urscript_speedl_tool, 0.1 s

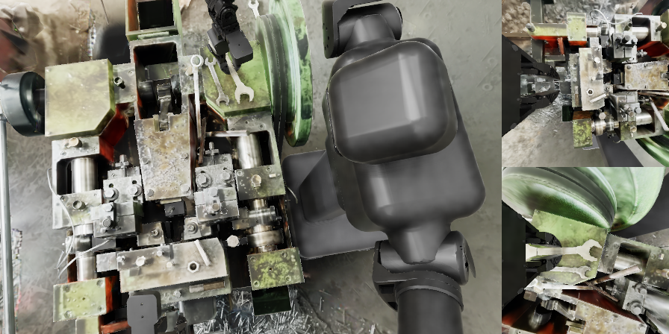R -59 877 523, 6 99 -12, -90 0 -44, 18. L -170 772 -154, -1 98 21, 100 0 7, 26. Camera 913, 0 97 24, 100 0 0

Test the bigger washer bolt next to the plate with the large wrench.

speedl(in_tool([0.051, -0.069, 0.031, 0.00, 0.20, -0.15]), a=5) # right
rq_move(255) # right
speedl(in_tool([0.000, 0.000, 0.000, 0.00, 0.00, 0.00]), a=5) # left
rq_move(185) # left
